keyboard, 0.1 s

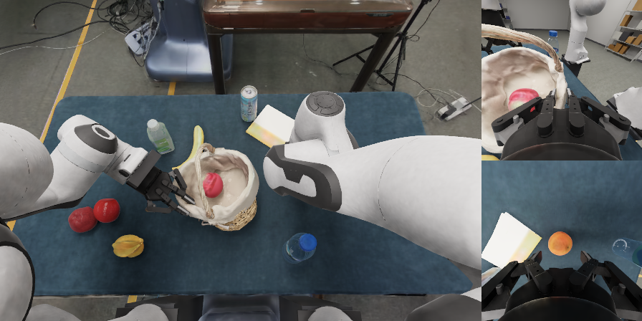R 151 739 304, 1 100 0, 2 0 -100, 85. L -158 690 183, 74 52 -43, -44 -11 -89, 21. Camera 854, -2 91 41, 100 2 0

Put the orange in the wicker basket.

L> x21
